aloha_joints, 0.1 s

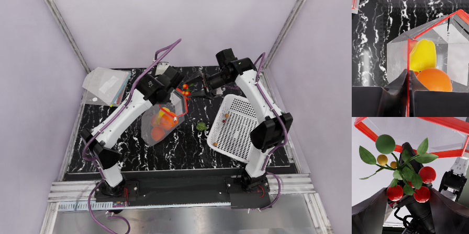R joints 18 106 113 -74 -54 100, 322 -32 330, -3 84 -54, -94 -21 -27, 54. L joints -47 100 116 -76 -35 -36, 317 93 290, 69 11 -71, 4 -99 -12, 1. Camera -176 37 954, 51 -2 -86, -3 -100 0
[-0.815, 1.749, 2.022, -1.335, -0.618, -0.635, 0.02, 0.316, 1.848, 1.968, -1.284, -0.944, 1.740, 0.61]

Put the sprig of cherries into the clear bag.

[-0.815, 1.749, 2.022, -1.335, -0.618, -0.635, 0.00, 0.320, 1.835, 1.962, -1.256, -0.982, 1.763, 0.14]
